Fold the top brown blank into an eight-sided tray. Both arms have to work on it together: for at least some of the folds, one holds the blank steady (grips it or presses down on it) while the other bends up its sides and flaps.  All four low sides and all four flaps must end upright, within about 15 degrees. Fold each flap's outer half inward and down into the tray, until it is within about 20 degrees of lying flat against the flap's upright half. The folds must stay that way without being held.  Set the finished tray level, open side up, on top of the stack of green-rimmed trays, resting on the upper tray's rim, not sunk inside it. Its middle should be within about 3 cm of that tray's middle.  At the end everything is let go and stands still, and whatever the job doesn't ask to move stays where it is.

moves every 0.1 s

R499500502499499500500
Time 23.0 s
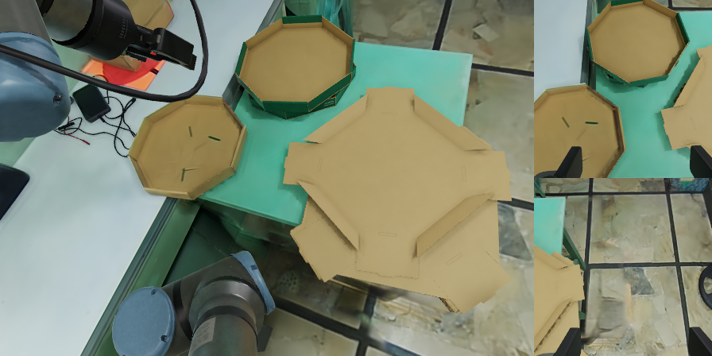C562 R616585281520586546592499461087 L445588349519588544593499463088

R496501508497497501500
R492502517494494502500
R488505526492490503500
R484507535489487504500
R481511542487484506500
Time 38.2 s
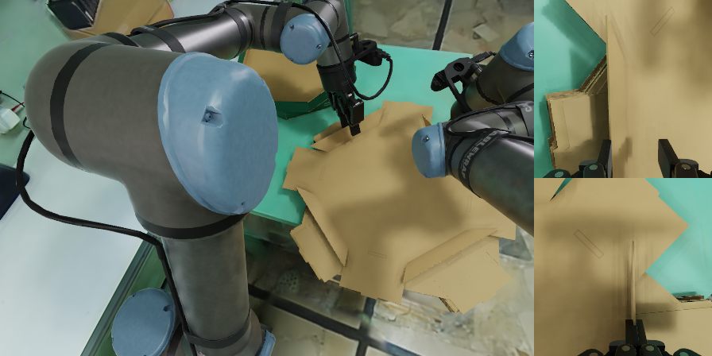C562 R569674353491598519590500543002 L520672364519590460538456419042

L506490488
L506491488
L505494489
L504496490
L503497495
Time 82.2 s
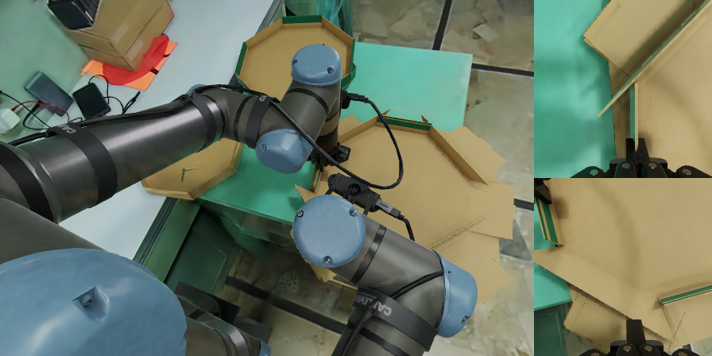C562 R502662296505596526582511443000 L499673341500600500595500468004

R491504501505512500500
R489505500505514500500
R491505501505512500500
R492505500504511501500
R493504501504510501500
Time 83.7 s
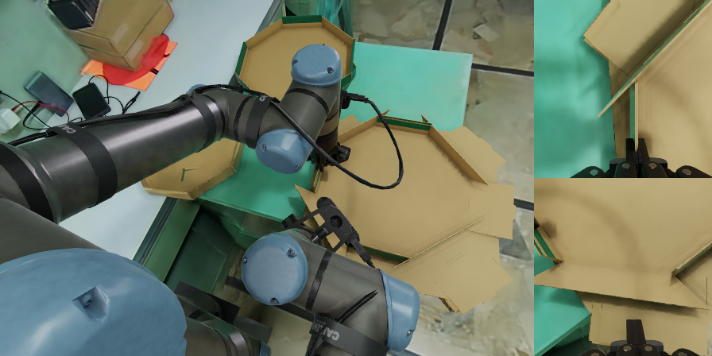C562 R494667296515592536555522420000 L499673341500600500595500468004

R498502500501503500500
R499502500501504500500
R499503500502505500500
R500503500502505500500
R500503500502505500500
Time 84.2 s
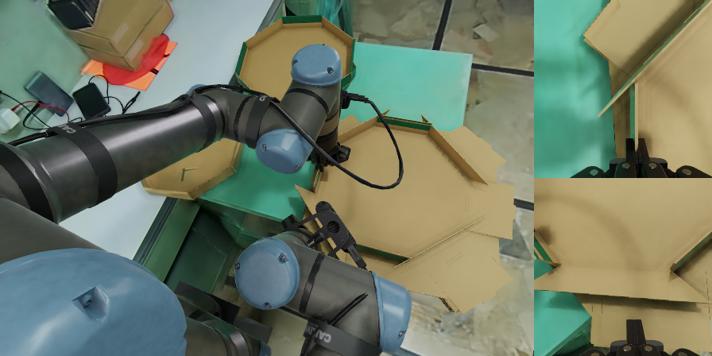C562 R493668296517591537550525417000 L499673341500600500595500468004

R501503500502505500500
R501504500502505500500
R501503500502505500500
R501504500502505500500
R501503500501504500500
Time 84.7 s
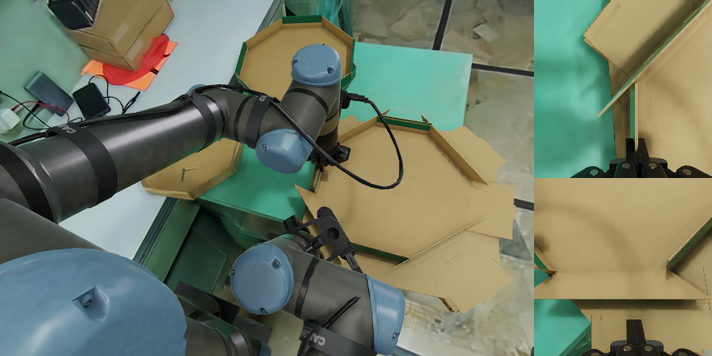C562 R494669296519590538543527414000 L499673341500600500595500468004

R500502500
hold
hold
hold
R502506501
R504512502
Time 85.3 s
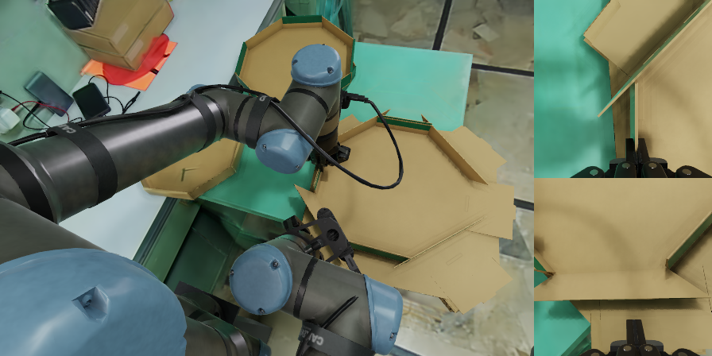C562 R494670296520590538542527413000 L499673341500600500595500468004

R505516502
R506516502
R506516502
R505514502
R506508503
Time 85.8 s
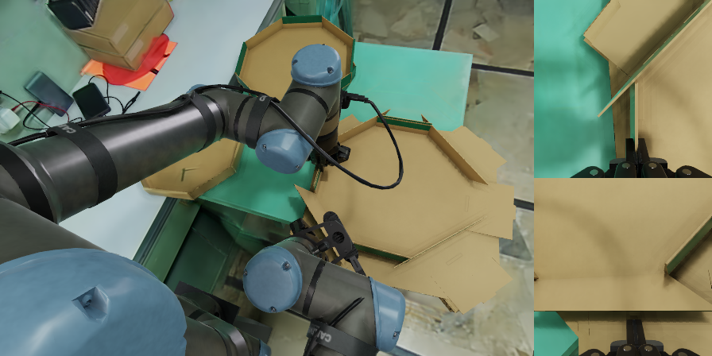C562 R496677297520590538542527413000 L499673341500600500595500468004

R508502504
R511495505
R511489505
R511487505
R511489505
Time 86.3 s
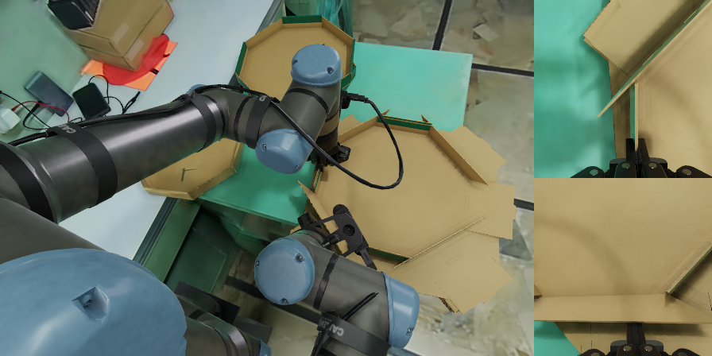C562 R501674299520590538542527413000 L499673341500600500595500468004

R511491506
R512492506
R511495505
R509497503
R505498501
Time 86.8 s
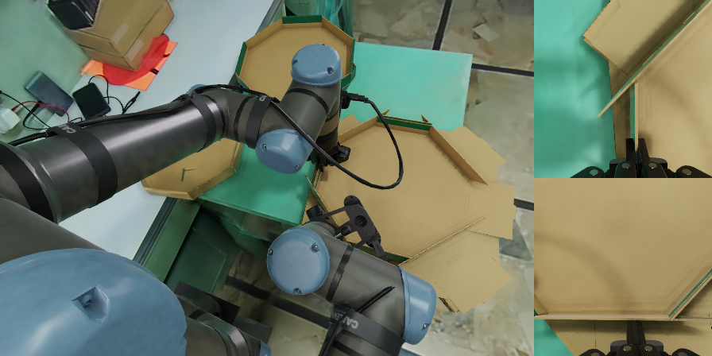C562 R505671302520590538542527413000 L499673341500600500595500468004

R502497500
R495487497
R489478494
R484463493
R486458494
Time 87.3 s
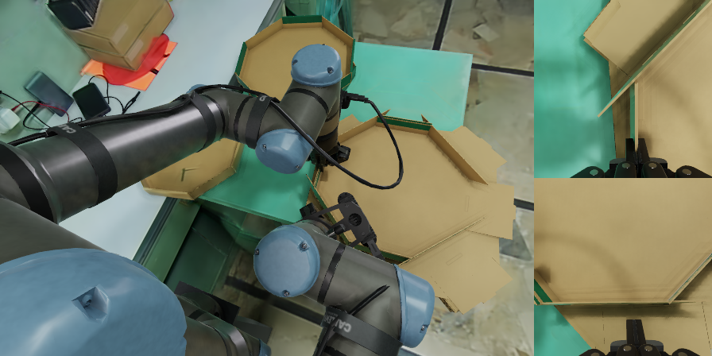C562 R501663300520590538542527413000 L499673341500600500595500468004

R505449498
R524447501
R539444504
R538444505
R524464503
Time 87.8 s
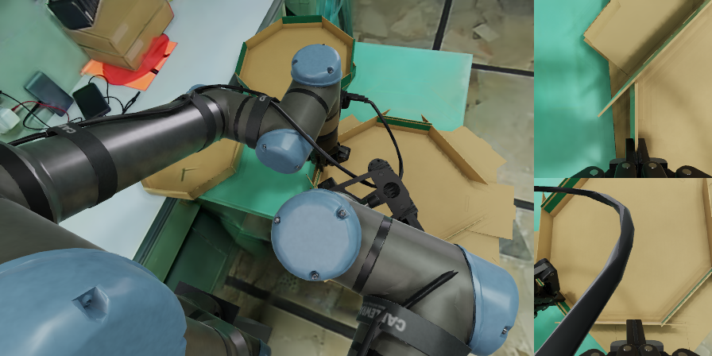C562 R513639301520590538542527413000 L499673341500600500595500468004

R510484501
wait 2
R501501500
R503503501499499500500
R507505502497498499500
R512508504495497499500
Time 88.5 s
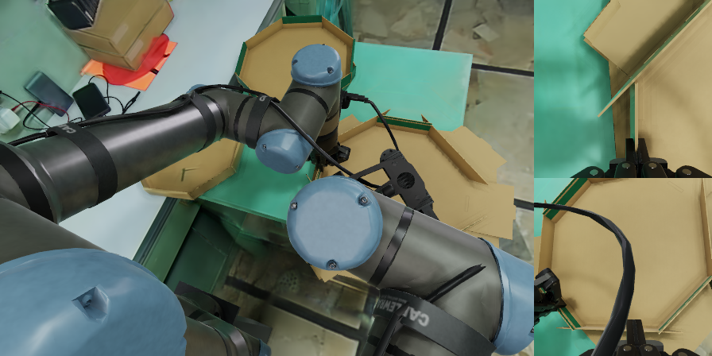C562 R515638301520591536543525413000 L499673341500600500595500468004

R516512505493496498500
R519514506492495499500
R522517506490494499500
R525518506489494500500
R527520506488493500500
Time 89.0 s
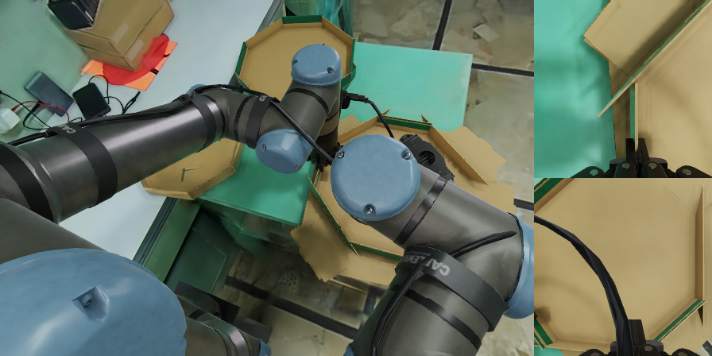C562 R525645303518595524551512415000 L499673341500600500595500468004

R529520507488492501500
R530520507488490503500
R532520507488490505500
R533520506489489507500
R535521505489489508500
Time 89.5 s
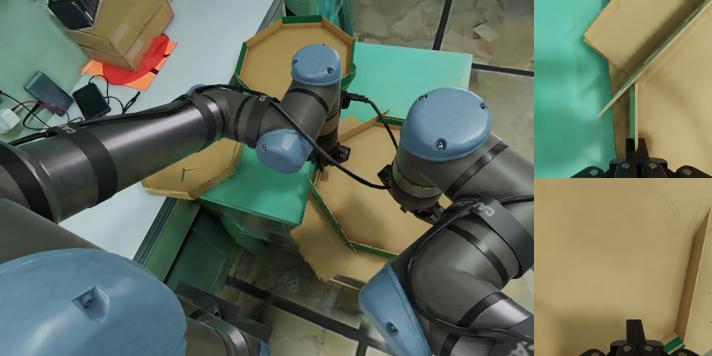C562 R539654306509599509563501423000 L499673341500600500595500468004

R536520505490489509500
R536520505492489511500
R536518506494488512500
R537517504496488514500
R537515503498488514500
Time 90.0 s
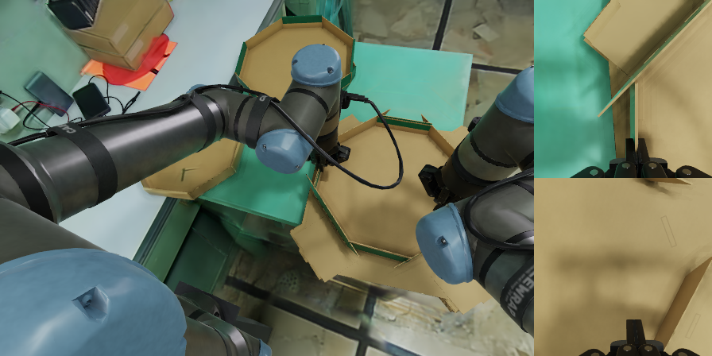C562 R556662308490599498576506435000 L499673341500600500595500468004

R537513504500489515500
R537512503502490514500
R537511503504490514500
R536508503506491514500
R535508501507491514500
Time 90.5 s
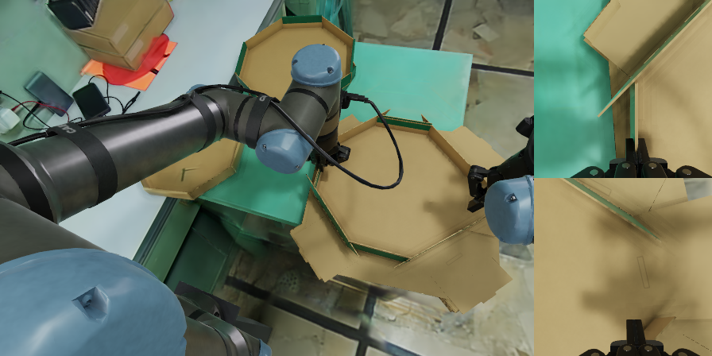C562 R572667309468595500582528449000 L499673341500600500595500468004

R535506501509493513500
R533504501511493511500
R532504500511494510500
R530503499510494509500
R528503499510496508500
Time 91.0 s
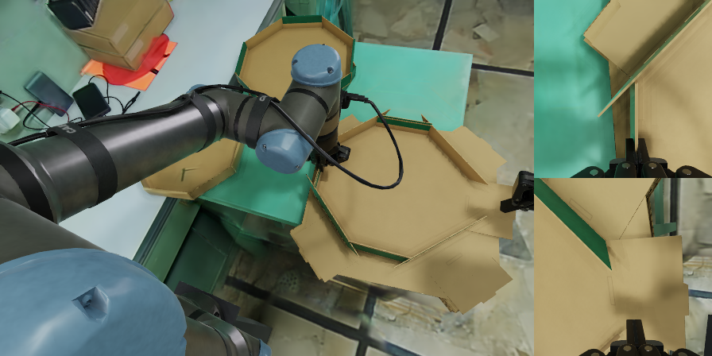C562 R586669309452587510580548464000 L499673341500600500595500468004

R524501500509497506500
R520501499508498505500
R517501498507498503500
R513500499506498502500
R508501499503499501500
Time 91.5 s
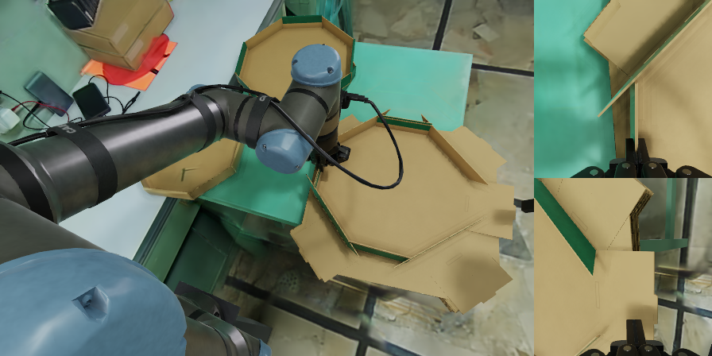C562 R594669308446582519578557473000 L499673341500600500595500468004

R503501500
hold
hold
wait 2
R499506501500500500540
R497511502500500500540
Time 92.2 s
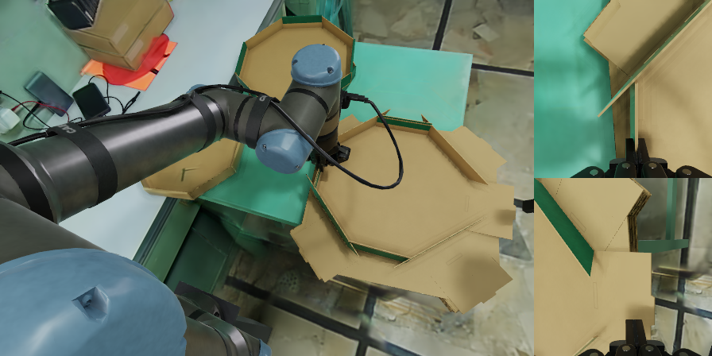C562 R595670309446582519578557473008 L499673341500600500595500468004

R495516503500500500540
R494516503500500500527
R494516502500500500514
R495516502
R496514502
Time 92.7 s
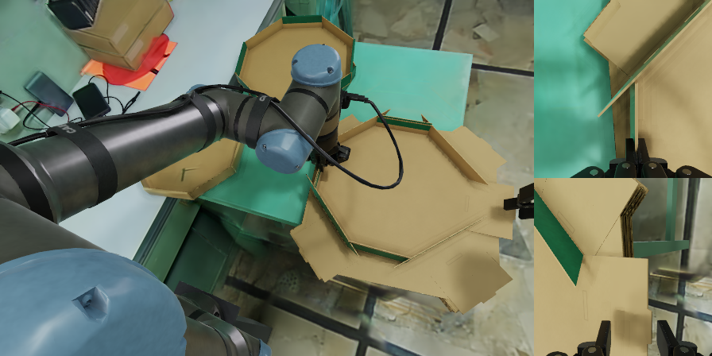C562 R593677310446582519578557473042 L499673341500600500595500468004

R493512503
R489510503
R490508502
R493500501
R494494501
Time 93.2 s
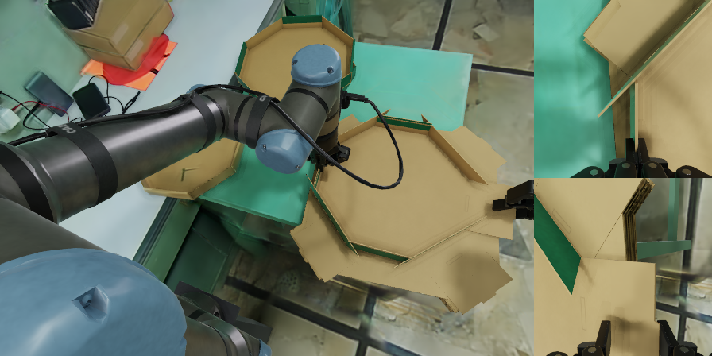C562 R589680311446582519578557473042 L499673341500600500595500468004

R494486501
R495481502
R491470504499500497500
R485463506498500495500
R475463508497499490500
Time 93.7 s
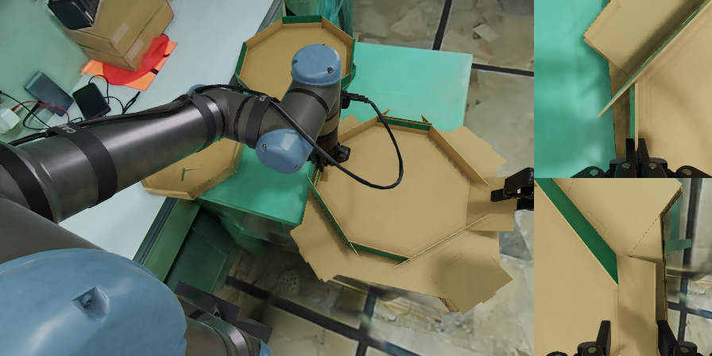C562 R584669313449585517580553472042 L499673341500600500595500468004

R471469510496499487500
R473481509497500487500
R480490507498500491500
R485497505498500494500
R485497505498500494500
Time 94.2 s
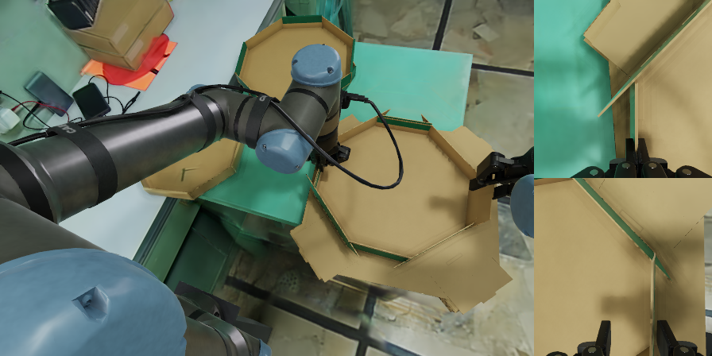C562 R574662316463592512587539470042 L499673341500600500595500468004

R485496506498500494500
R489497504499500495500
R489499504499500495500
R489502504499500495500
R485503505498500494500
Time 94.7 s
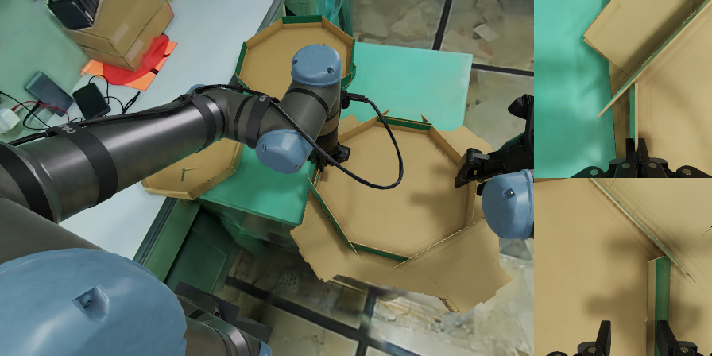C562 R569662318471595510590531469042 L499673341500600500595500468004

R486503505498500494500
R486504505498500494500
R487506504498500493500
R488508504497500492500
R488509504497500490500
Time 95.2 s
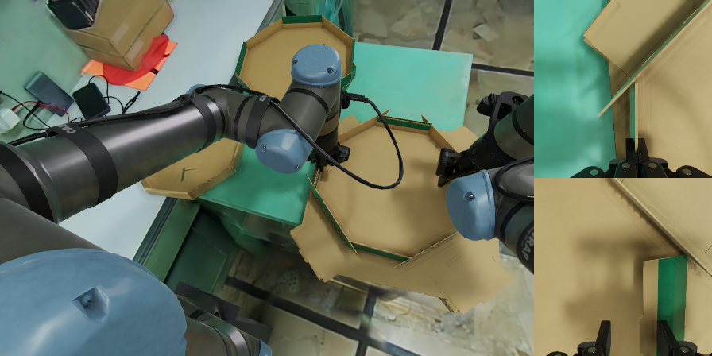C562 R563664320482598506593519468042 L499673341500600500595500468004

R488510505497500491500
R492506503498500494500
R496509502497500492500
R498511501496500489500
R497513501496500488500
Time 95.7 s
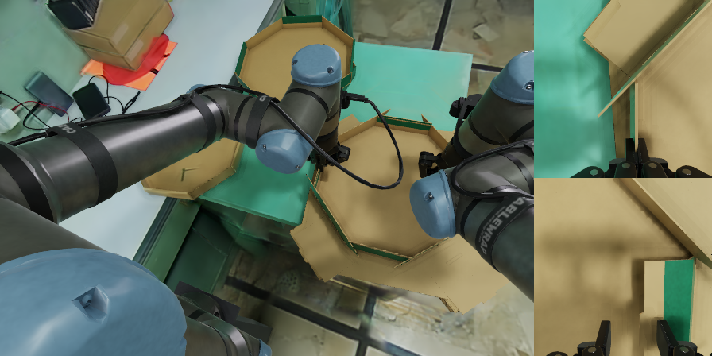C562 R560669321496600501595504468042 L499673341500600500595500468004

R508500497498500493500
R519489493
R523489493
R519497494
R515503495
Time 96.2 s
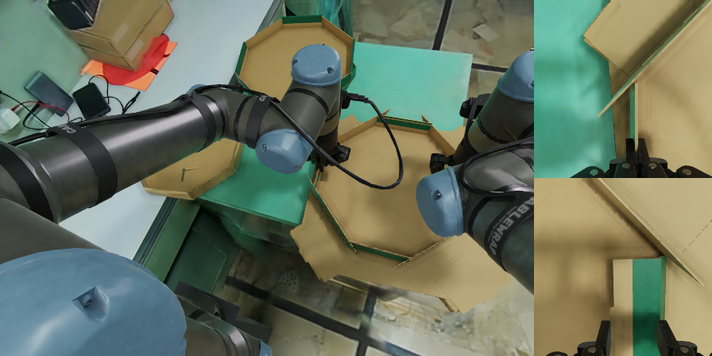C562 R566667319500600500595500468042 L499673341500600500595500468004

R513502495
R512501496
R511502496
R508501498
R505503498
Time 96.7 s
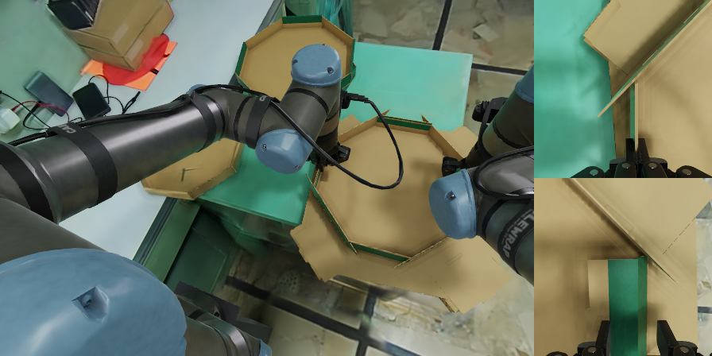C562 R571668317500600500595500468042 L499673341500600500595500468004

R503505499
R504507499
R504507499
R503506499
R503506499
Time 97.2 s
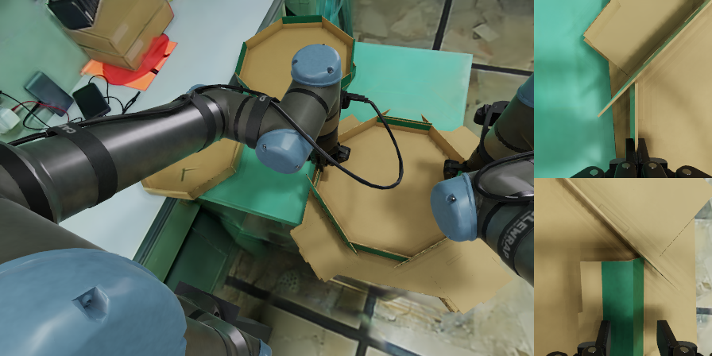C562 R572671317500600500595500468042 L499673341500600500595500468004

R503506499
R503505499
R502505498
R502504499
R502504499
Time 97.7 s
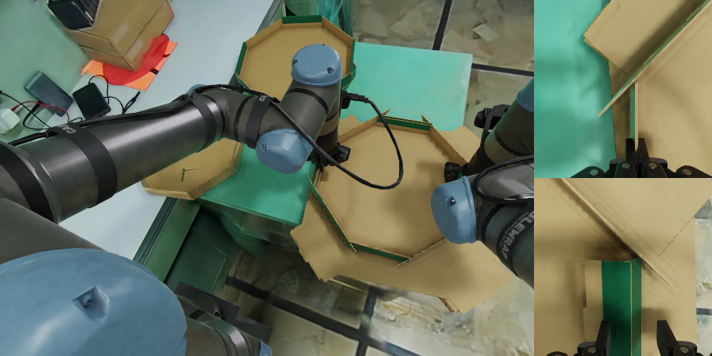C562 R573673317500600500595500468042 L499673341500600500595500468004

R502503499
R502503499
R502504499
R502504499
R502504499
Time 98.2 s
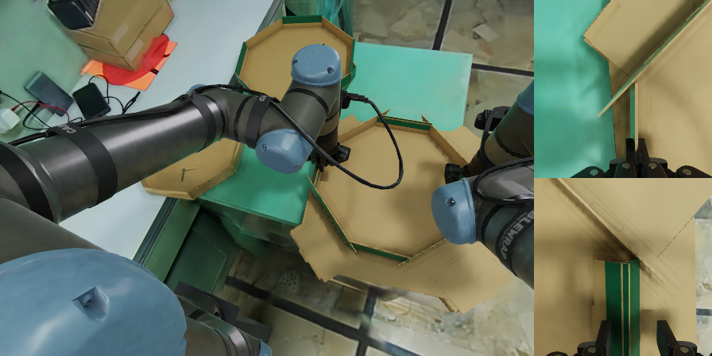C562 R573674317500600500595500468042 L499673341500600500595500468004

R502503499
R502503499
R502503499
R502504499
R501504499
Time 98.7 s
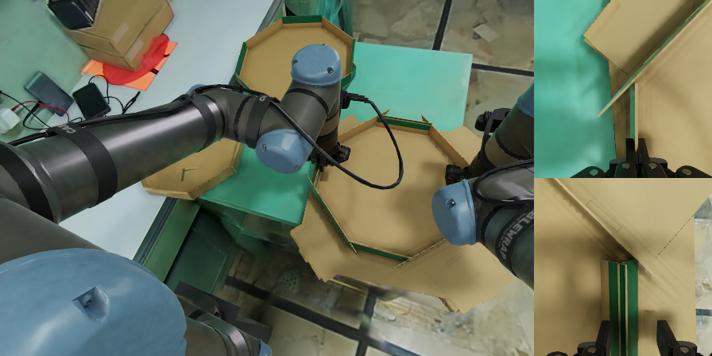C562 R574675317500600500595500468042 L499673341500600500595500468004

R501502499
hold
hold
hold
R501501500500500500460
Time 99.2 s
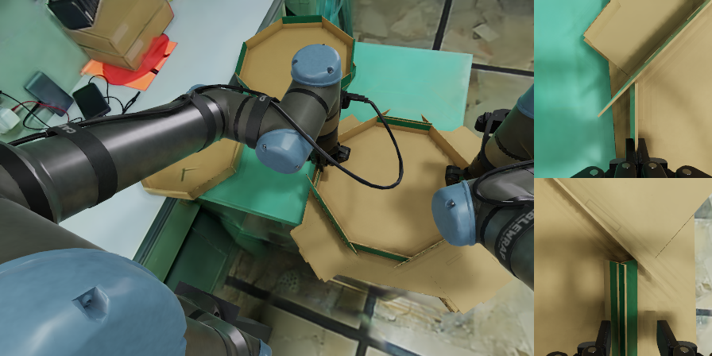C562 R574675317500600500595500468040 L499673341500600500595500468004

R501501500500500500460
R500500500500500500460
R500500500500500500477
R500500500500500500493
hold
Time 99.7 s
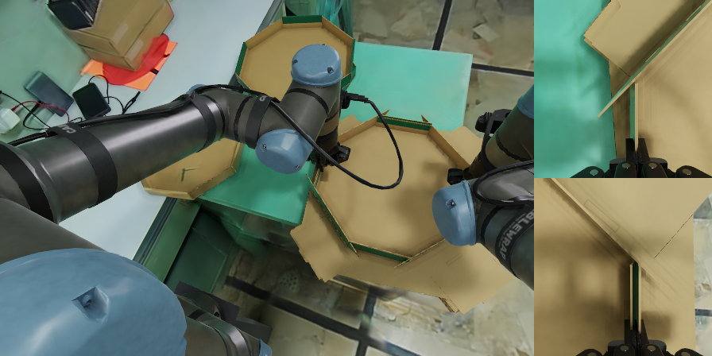C562 R574675317500600500595500468004 L499673341500600500595500468004

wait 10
R499494501 L499498501
R499488502 L499495502
R498485503 L498493503
R490477520 L490482521
R481470537 L481472538
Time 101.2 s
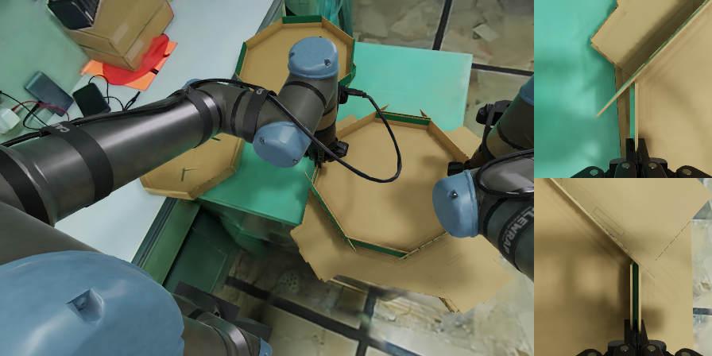C562 R572669320500600500595500468004 L497670345500600500595500468004

R474463551 L474464551
R474465550 L474465550
R474465550 L474465550
R474465550 L474465550
R474465550 L474465550
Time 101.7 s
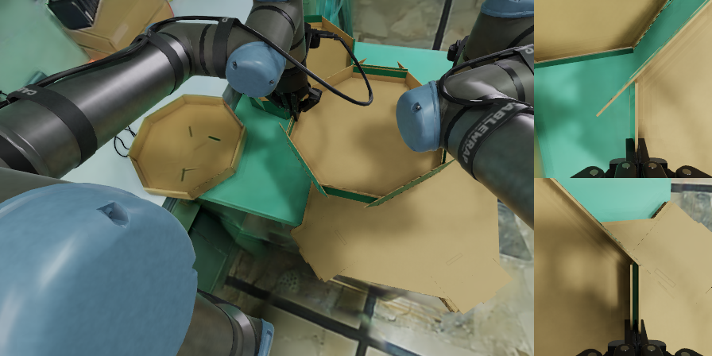C562 R561653343500600500595500468003 L486653368500600500595500468003

R474465550 L474466550
R474466550 L474466550
R474466550 L474466550
R474466551 L474466550
R474465550 L474466550
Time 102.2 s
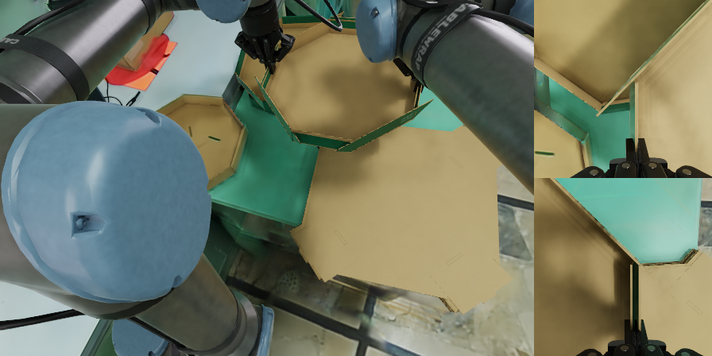C562 R550637366500600500595500468004 L475637391500600500595500468003

R483478532 L483478532
R492491513 L493491513
hold
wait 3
R497501504500501500496 L498502505500501500497
R494503508 L496504511
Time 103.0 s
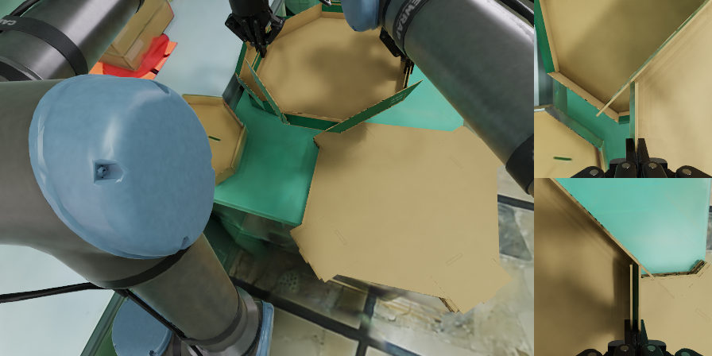C562 R546634372500600500595500467004 L471634397500600500595500468004

R492505511500502500496 L495506515500502500497
R492507510 L494507515500502500497
R492507510500502500496 L495507515
R492506510500502500496 L494506516500502500497
R493505509 L495505514
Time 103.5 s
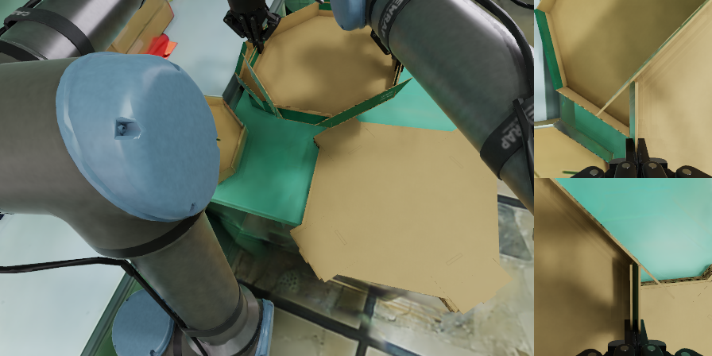C562 R543636376500600500593500465003 L469637404500600500594500465004

R493505509500502501496 L495505514500502500497
R493506509 L495506514500502500497
R492506511500502500496 L494506516
R492507511500502500496 L494506515500502500497
R492507510 L494506515500502500497
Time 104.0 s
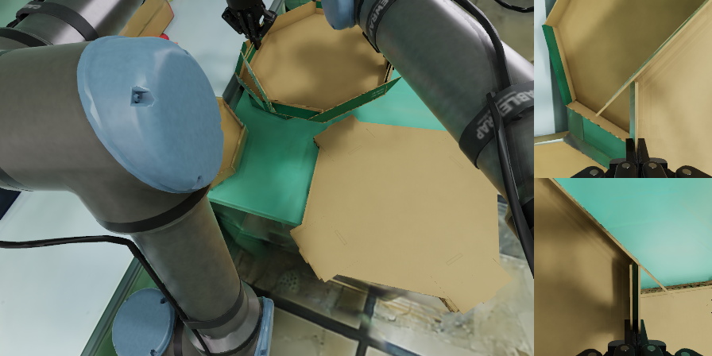C562 R540639380500600500592500462003 L467639410500600500593500463004

R492507510500502500496 L494506515
R493505509 L495506514500502500497
R493505509500502500496 L495506514
R493506509 L495506514500502500497
R492507510500502500496 L494506515500502500497
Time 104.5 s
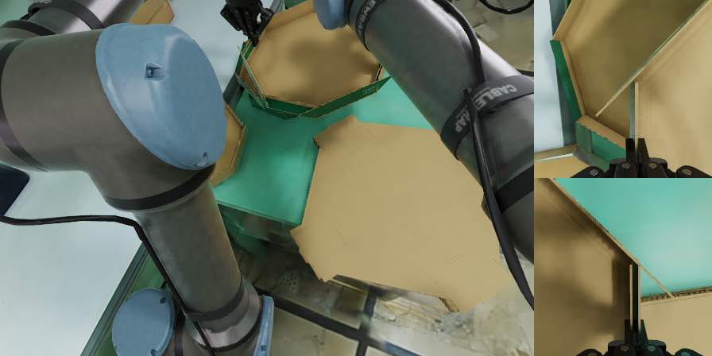C562 R537641385500600500591500460004 L465642416500600500592500460004

R492507510500502500496 L494506515
R492506510 L495506515500502500497
R492506511500502500496 L494507515500502500497
R492505509 L495506513
R492506509500502500496 L495506513499502500497
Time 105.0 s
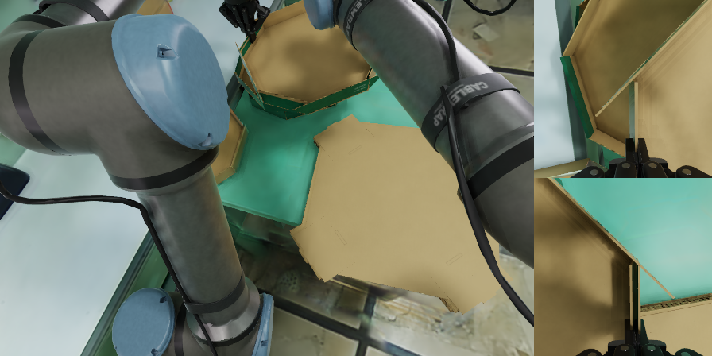C562 R534644389500600500590500457004 L462644422500600500590500457004

R493506509500502500496 L495506514
R492507510 L495507515499502500497
R492506510500502500496 L494507515500502500497
R492507510 L494506515
R491507510499502500496 L494506515500502500497
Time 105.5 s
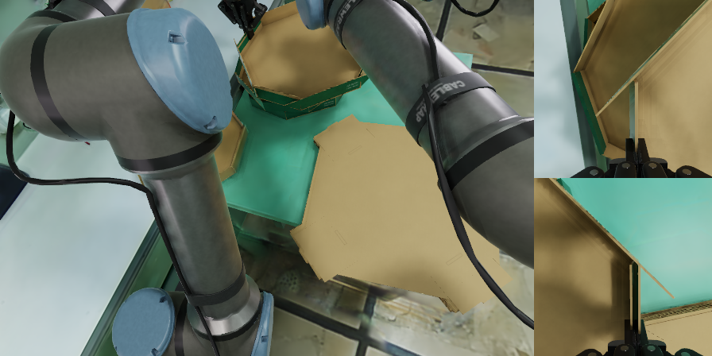C562 R531646393500600500589500454004 L460647429500600500589500455004

R493506508 L496506513
R492506508500502500496 L495506513500502500497
R493506509 L495506513500502500497
R491507511500502500496 L494507515500503500497
R492506511500502500496 L495507515
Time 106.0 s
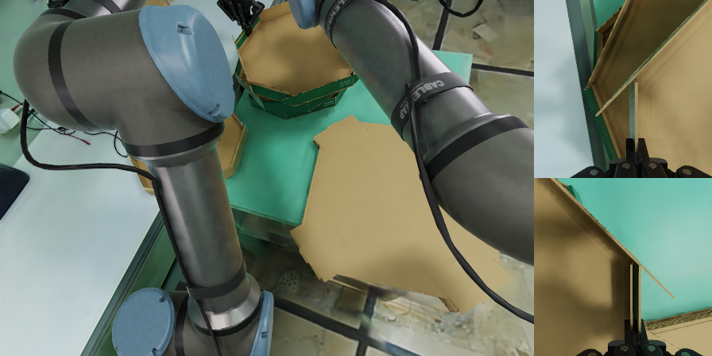C562 R528649397500600500588500452004 L458649435500600500588500452004

R491507510 L495507515499502500497
R492507510500502500496 L494507514499502500497
R493506509 L495506512
R493506508500502500496 L495507512500502499497
R493506509 L495506513
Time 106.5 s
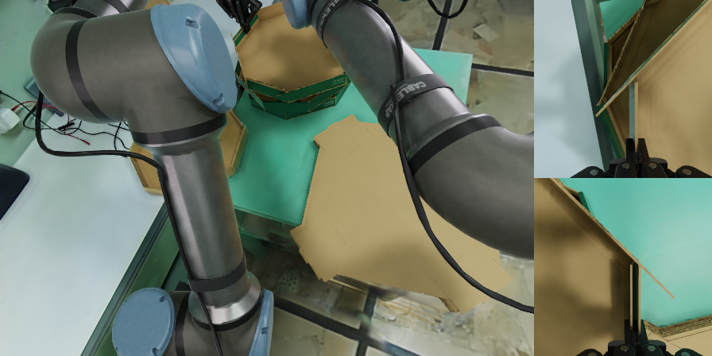C562 R524651401500600500586500449004 L456652441500600500586500449004

R492506509500502500496 L495507514500502500497
R493506509 L496505512
R493506507499502500496 L496506511
R495505507 L497505509500501500497
R495504506 L497505509
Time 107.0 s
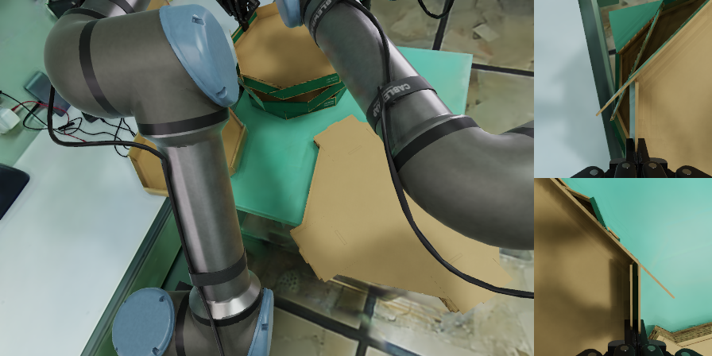C562 R522654405500600500585500447004 L455654446500600500585501448004

R495504505500501500496 L497504508500502499497
R495504505 L497504508
R496504504 L497504506
R498505503 L498505503
R499506501 L499506501
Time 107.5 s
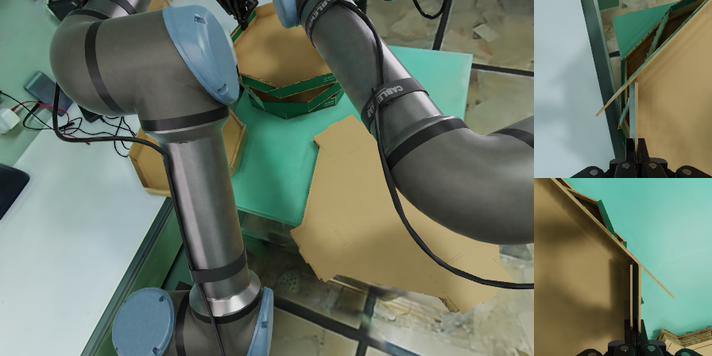C562 R520655407500600500584500446004 L454655449500600500585500447004

R499506500 L500507500
R499506500 L500507500
R499506500 L500507500
R499505500 L500505500
R500505500 L500505500
